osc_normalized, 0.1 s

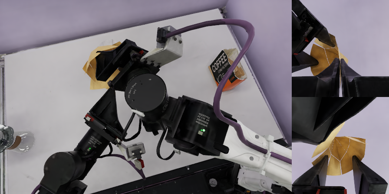R 369 16 414, 97 17 -16, 0 66 75, 52. L 306 37 356, 64 -76 8, 20 7 -98, 0. Camera 138 -3 781, 31 -8 -95, -25 -97 0

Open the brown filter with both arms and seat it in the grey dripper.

[0.000, 0.000, 0.000, 0.000, 0.000, 0.000, -0.21, -0.003, -0.003, 0.005, 0.002, -0.004, -0.002, 1.00]
